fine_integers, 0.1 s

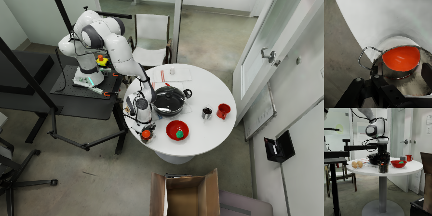R 451 -376 60, -1 0 -100, 94 35 0, 56. Camera 607 -929 1171, -5 57 -82, 99 10 1
45079,-37590,6011,-17860,-25747,-4,5569

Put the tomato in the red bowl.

45404,-37844,5056,-17946,-25698,-8,5580
